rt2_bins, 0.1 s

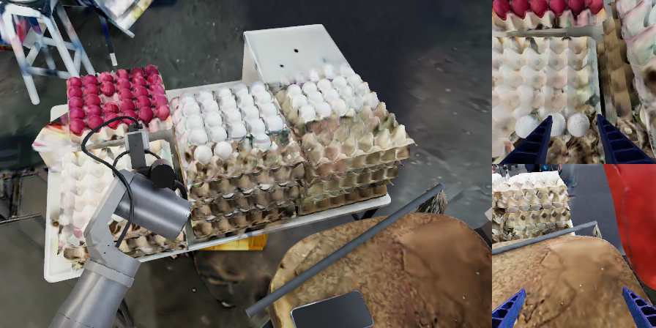R 334 -318 272, 92 26 -29, 26 -97 -3, 103. L 565 453 259, 66 28 -70, 38 -92 0, 50. Camera 126 224 953, 60 2 -80, 12 -99 6

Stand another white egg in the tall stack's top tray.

0 128 128 128 128 128 128 0 128 128 124 128 128 128 132
